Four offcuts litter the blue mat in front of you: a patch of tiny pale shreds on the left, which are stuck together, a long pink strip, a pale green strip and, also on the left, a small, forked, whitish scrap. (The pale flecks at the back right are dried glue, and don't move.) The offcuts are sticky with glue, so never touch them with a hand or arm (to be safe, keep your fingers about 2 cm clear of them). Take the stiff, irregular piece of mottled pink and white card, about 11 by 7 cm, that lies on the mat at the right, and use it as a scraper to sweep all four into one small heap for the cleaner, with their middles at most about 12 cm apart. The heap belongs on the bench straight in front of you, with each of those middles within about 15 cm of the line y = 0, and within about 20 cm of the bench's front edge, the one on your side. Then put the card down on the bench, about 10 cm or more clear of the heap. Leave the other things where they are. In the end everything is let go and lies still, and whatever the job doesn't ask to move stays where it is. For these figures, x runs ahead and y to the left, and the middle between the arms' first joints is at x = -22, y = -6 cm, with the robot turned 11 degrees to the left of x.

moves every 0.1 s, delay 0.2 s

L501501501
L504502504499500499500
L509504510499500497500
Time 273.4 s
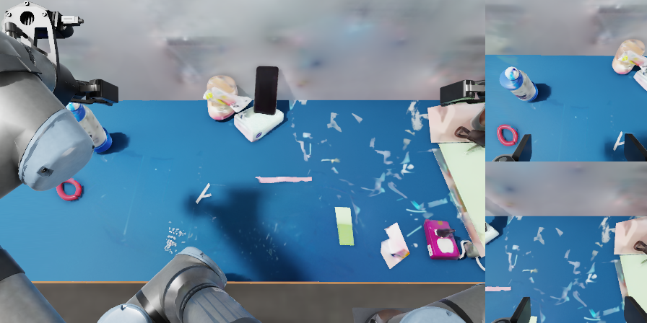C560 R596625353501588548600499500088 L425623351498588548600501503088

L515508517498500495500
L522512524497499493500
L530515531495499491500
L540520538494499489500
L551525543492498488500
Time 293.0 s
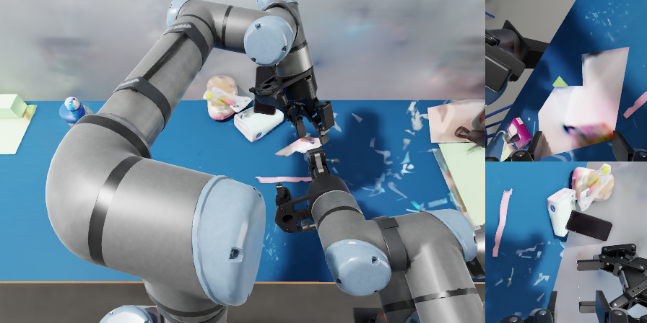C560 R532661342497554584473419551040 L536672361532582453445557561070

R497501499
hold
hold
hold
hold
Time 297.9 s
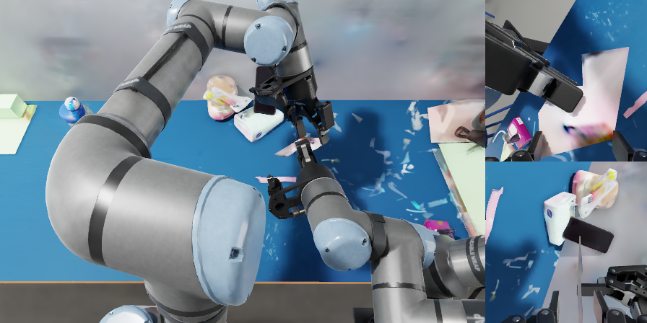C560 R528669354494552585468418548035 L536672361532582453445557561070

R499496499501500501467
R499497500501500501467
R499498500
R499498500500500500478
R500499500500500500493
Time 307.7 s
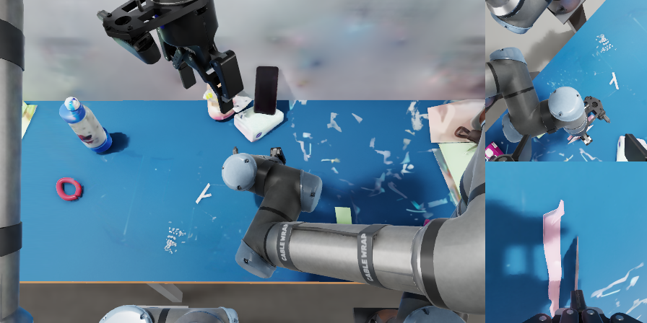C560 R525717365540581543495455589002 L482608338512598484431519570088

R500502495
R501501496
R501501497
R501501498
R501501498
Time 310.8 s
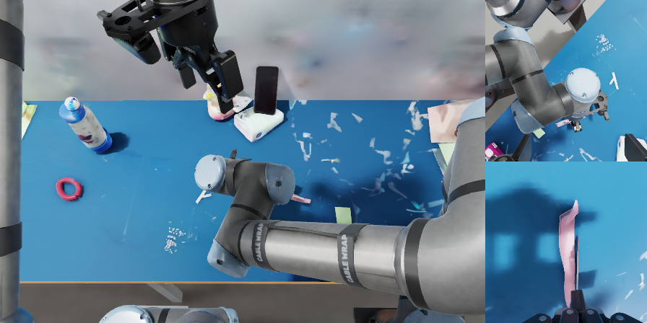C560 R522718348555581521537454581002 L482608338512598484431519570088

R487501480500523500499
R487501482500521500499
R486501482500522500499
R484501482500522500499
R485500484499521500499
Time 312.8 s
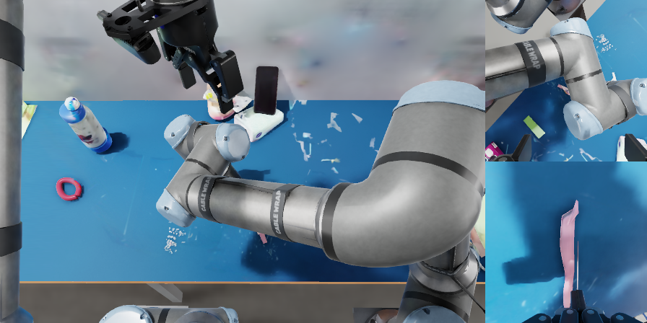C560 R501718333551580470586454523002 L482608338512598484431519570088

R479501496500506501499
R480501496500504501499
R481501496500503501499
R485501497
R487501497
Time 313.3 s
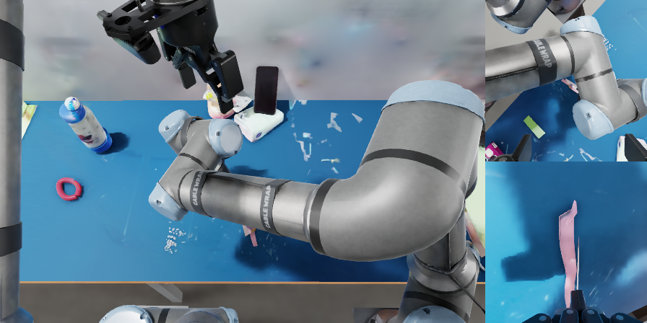C560 R495718332548580465588454515002 L482608338512598484431519570088

R488501497
R494495498
R499490499
R504485500
R508481501
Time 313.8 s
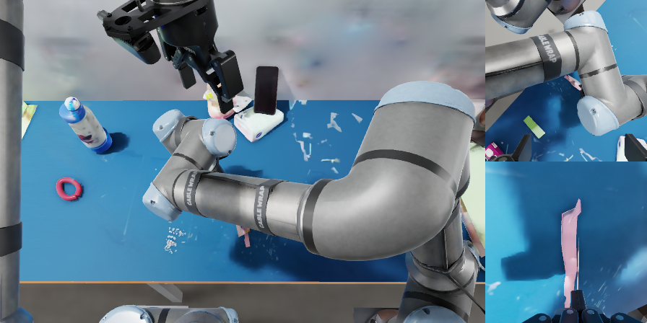C560 R492718332547581464588454513002 L482608338512598484431519570088

R507482502
R506487502
R504492501
R502495501
R501497500
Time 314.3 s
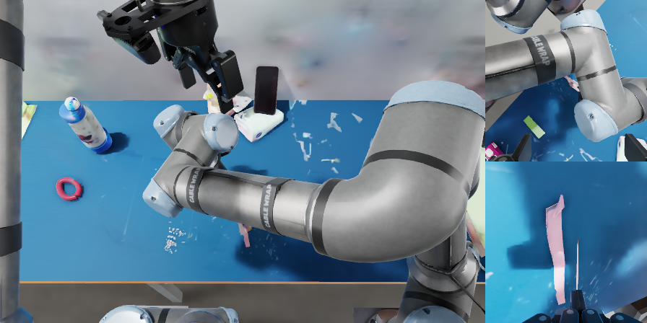C560 R494713332547581464588454513002 L482608338512598484431519570088

R501498500
hold
hold
hold
hold
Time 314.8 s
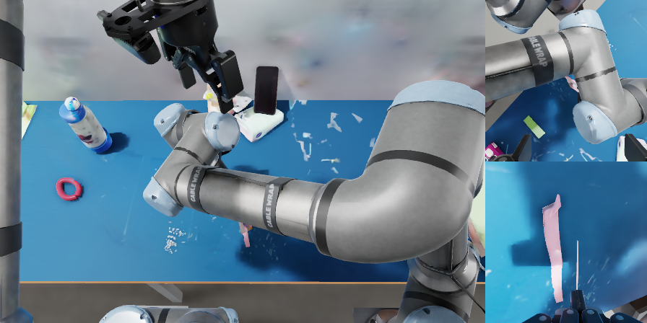C560 R494712332547581464588455514002 L482608338512598484431519570088

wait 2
R510499504
R540497512500501500499
R582494520500503500499
R629493524500504500499
R614495519500504500499
R641497511500504500499
R606499504500503500499
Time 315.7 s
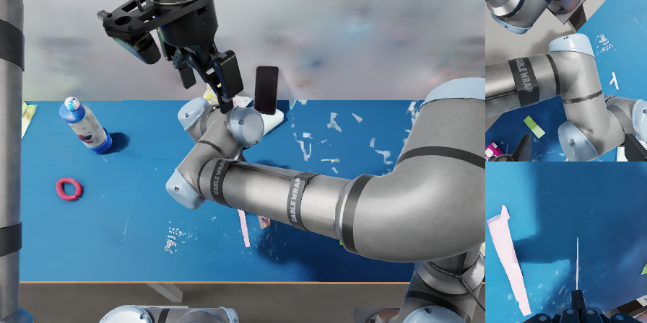C560 R511711335547581464588455512002 L482608338512598484431519570088

R628501494500504500499
R639504483500504500499
R613505483500503500499
R609507476500503500499
R585507477
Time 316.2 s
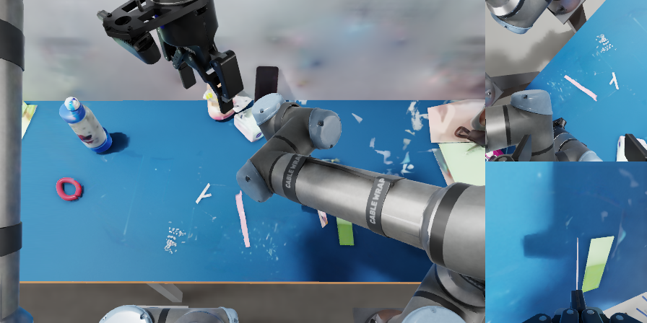C560 R553711334545581462589455508002 L482608338512598484431519570088

R559505482
R537504488
R520502493
R510501497
R504500499
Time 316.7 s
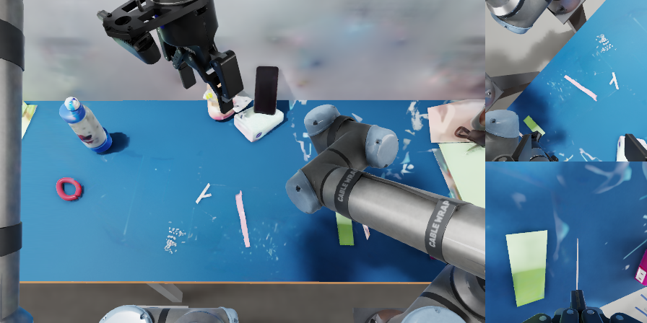C560 R572712328544581461589454507002 L482608338512598484431519570088

R502500500
hold
hold
hold
hold
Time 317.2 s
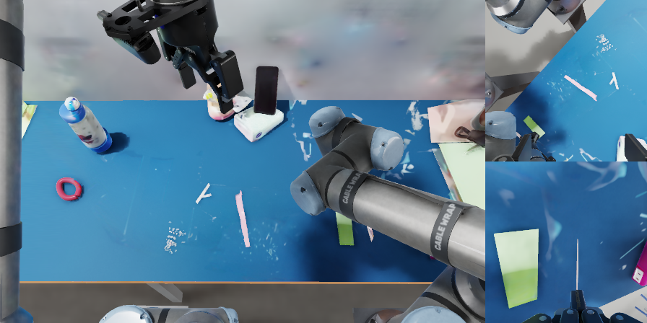C560 R574713328544581461589455507002 L482608338512598484431519570088

R496505497500502500499
R493510495500503500499
R491514493500504500499
R488514493500503500499
R485513494
R483511496
R482510497
R480507497
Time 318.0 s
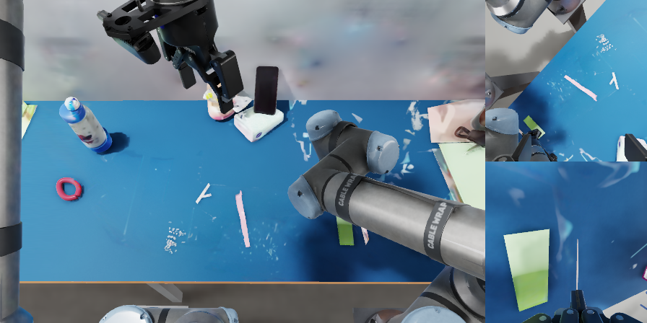C560 R571716326543581460589455504002 L482608338512598484431519570088

R478505497
R476503498
R475502498
R475501498
R474501498
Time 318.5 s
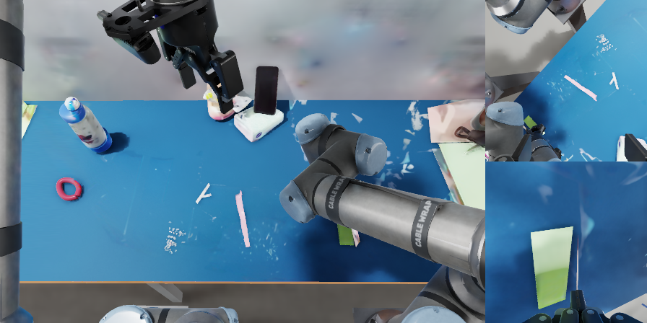C560 R566718326543581460589454504002 L482608338512598484431519570088

R474500498
R474500498
R473500498
R475500498
R474500497
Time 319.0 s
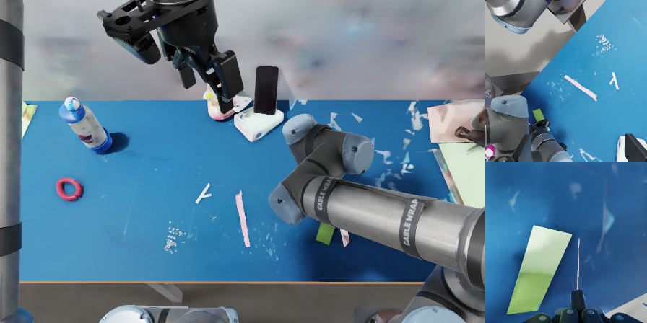C560 R558718326543581460589454504002 L482608338512598485431519570088

R474501497
R474501497
R474501497
R475501498
R474500498
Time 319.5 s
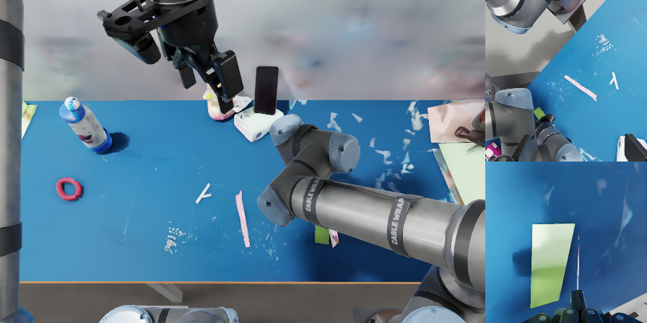C560 R551718325543581460589454504002 L482608338512598485431519570088

R474500498
R473500498
R473500497
R474501497
R474501497
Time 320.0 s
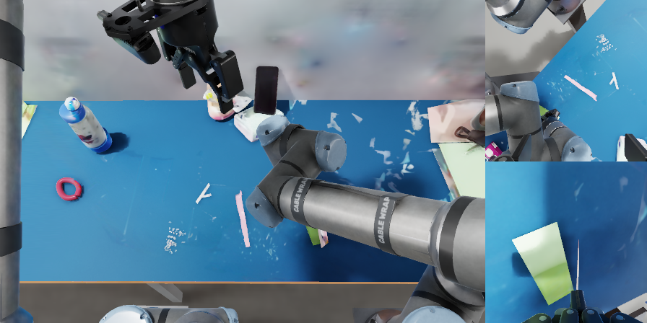C560 R545718325543581460589454504002 L482608338512598485431519570088

R474501497
R474501498
R473500498
R474500498
R474500498
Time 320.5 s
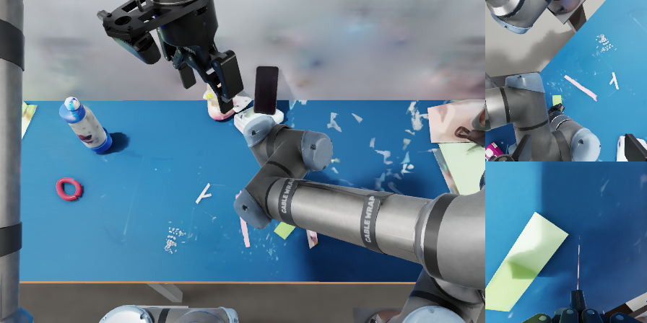C560 R537718325543581460589454504002 L482608338512598485431519570088

R474501497
R474501497
R473501497
R474501497
R474501497
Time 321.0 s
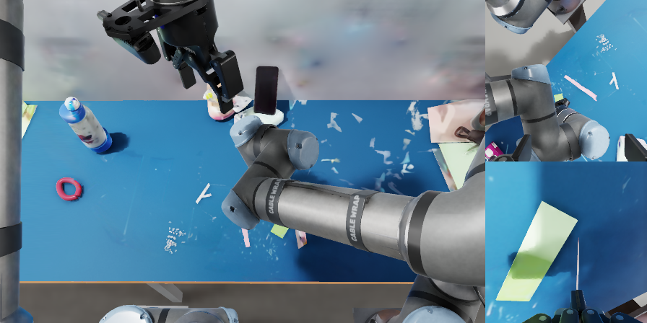C560 R530718325543581460589454504002 L482608338512598485431519570088

R474500497
R474500497
R473500497
R475501498
R474501498
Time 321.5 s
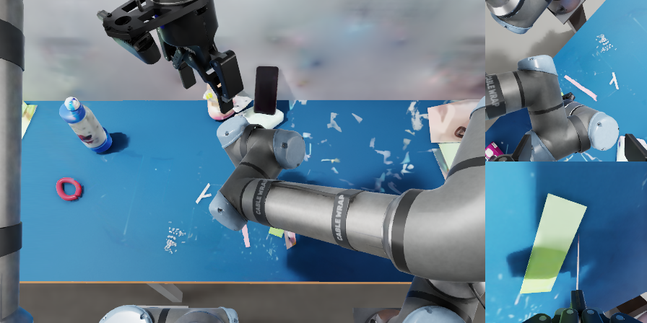C560 R523718324543581460589454504002 L482608338512598485431519570088

R474501498
R474501497
R473501497
R474501497
R474501497
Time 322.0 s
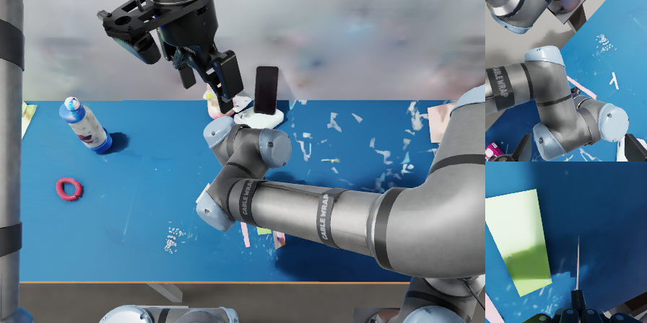C560 R515718324543581460589454504002 L482608338512598485431519570088

R474501497
R474501497
R473501497
R475500497
R478500497
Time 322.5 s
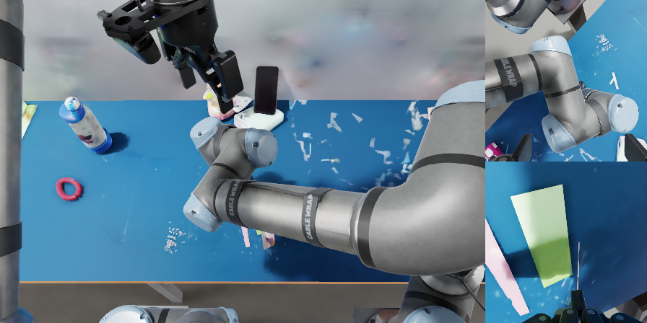C560 R509718324543581460589454504002 L482608338512598485431519570088

R481501498
R490496498
R497491499
R504486499500501501499
R508483500
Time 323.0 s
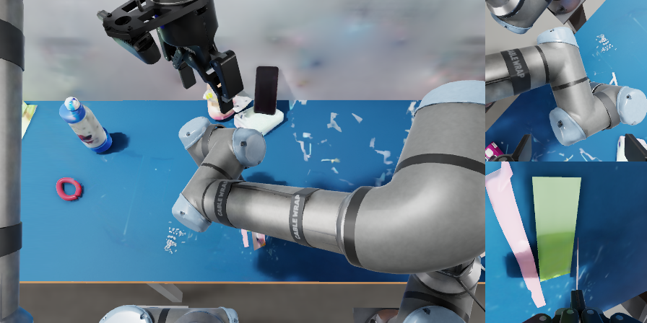C560 R503717323543581460589455504002 L482608338512598485431519570088

R508479500503505505499
R508479499505509509499
R507480498507511511499
R505479498509513514499
R505479497510515515499
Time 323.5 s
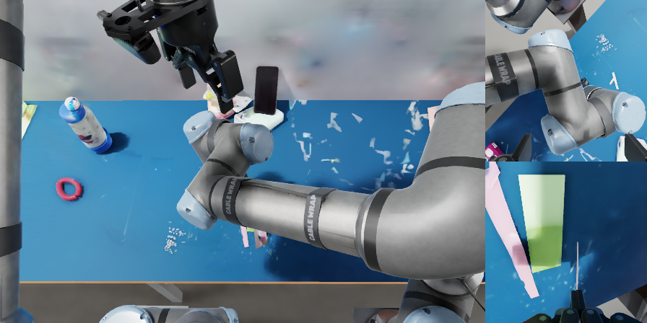C560 R505712323537584460591459498002 L482608338512598485431519570088

R504480497509514514499
R504480497509515515499
R504479497510516516499
R504480498509515515499
R504479498510515515499
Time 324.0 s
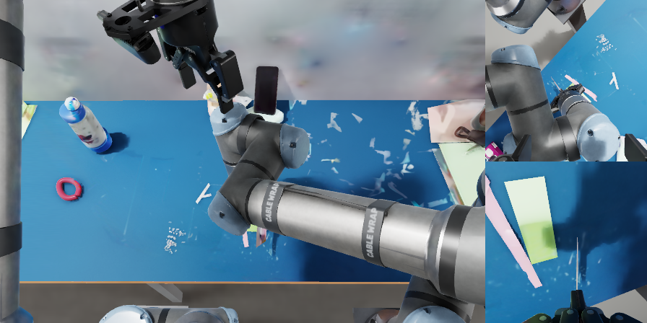C560 R506706323521591465594472483002 L482608338512598485431519570088

R505479498510515516499
R504480498509514515499
R503485498507511511499
R502490498504507507499
R501494499502504504499
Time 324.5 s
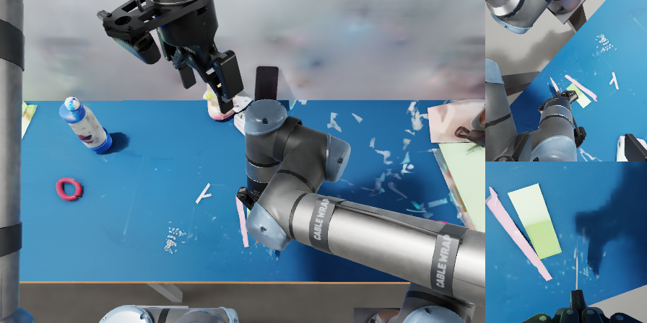C560 R508700322500597474593491465002 L482608338512598485431519570088

R501497499501502502499
hold
hold
hold
hold
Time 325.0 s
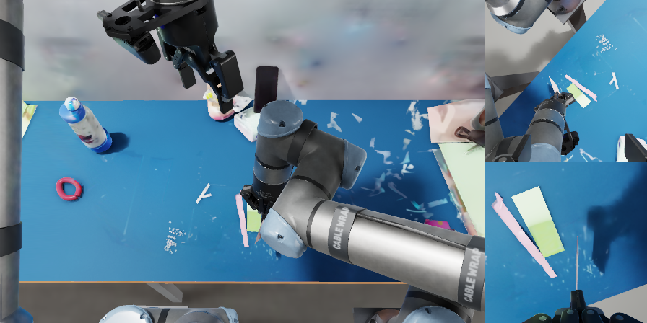C560 R508698322496597477592495461002 L482608338512598485431519570088

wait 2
R497501502500501500499
R489504507501502502499
R476508514502505505499
R461512523504508509499
R448516532505512512499
R437519540506515516499
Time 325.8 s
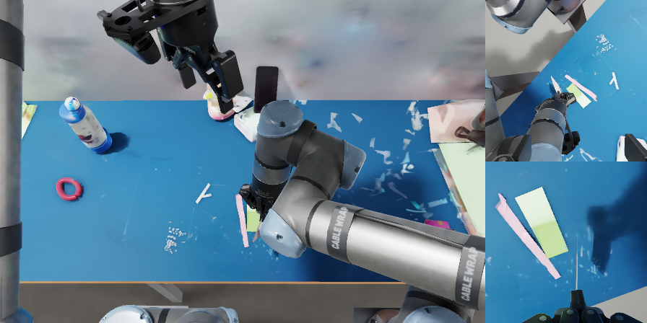C560 R506699323493597477591497460002 L482608338512598485431519570088

R429521546507517518499
R424522551507518521499
R423522553507519522499
R426521552507519523499
R431519550506519524499
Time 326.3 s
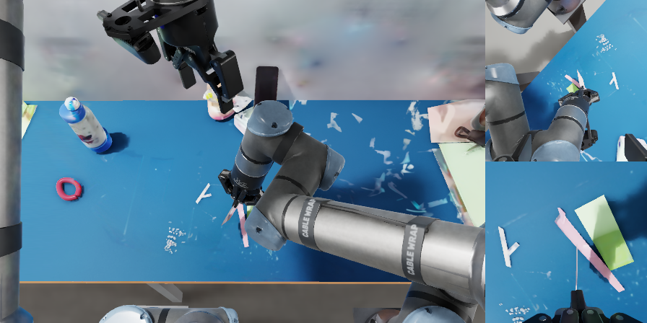C560 R485706337472595488582517445002 L482608338512598485431519570088

R438517546505518523499
R447514541504516522499
R456512535503514519499
R466509528502511516499
R476507521501508512499
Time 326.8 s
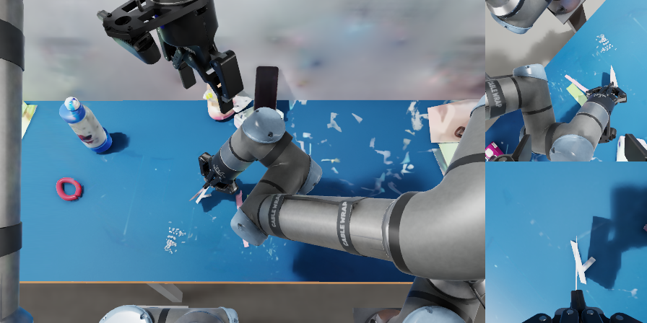C560 R468710351452588500566536434002 L482608338512598485431519570088

R485505514501505508499
R491503508500503504499
R495502504
R497501502
R498501502
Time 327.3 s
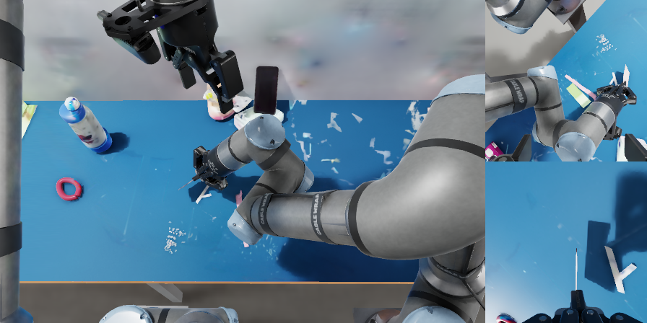C560 R461712357442581506555545430002 L482608338512598485431519570088

hold
hold
hold
hold
hold
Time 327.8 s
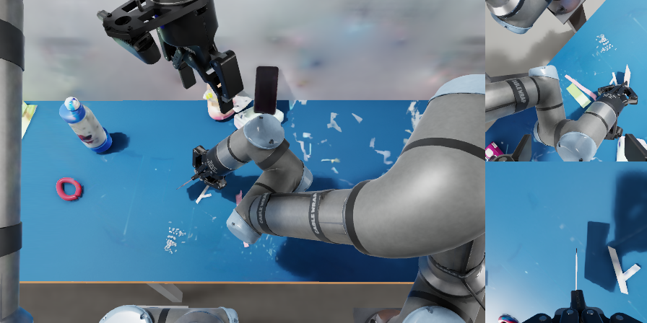C560 R461712357442581506555545429002 L482608338512598485431519570088

hold
R499502495500493500499
R498503492500486500499
R497503492500485500499
R498505491500485500499
R499506491500487501499
R501507491500489501499
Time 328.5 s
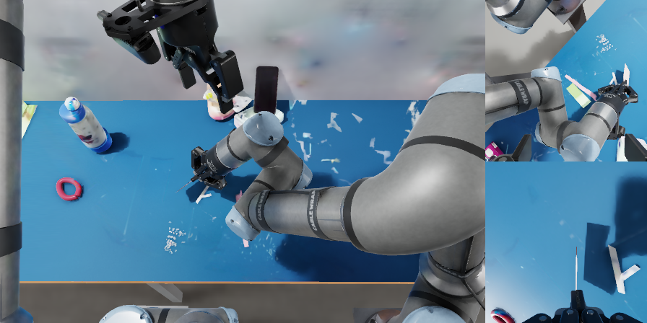C560 R460713356442581501560545434002 L482608338512598484431519570088

R501508492500490500499
R502508493500491500499
R503507494501494500499
R504506494501496500499
R504504495
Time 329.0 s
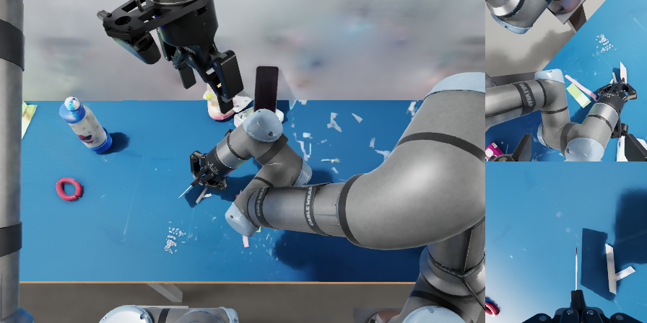C560 R460715354442581494568545442002 L482608338512598484431519570088

R505504495
R505503495
R504503495
R504502496
R503502496
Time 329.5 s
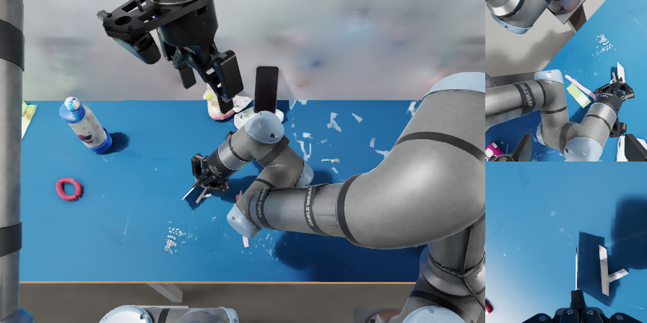C560 R461717353442581494569545443002 L482608338512598484431519570088

R504502496
R504502496
R504502496
R504501496
R503501496
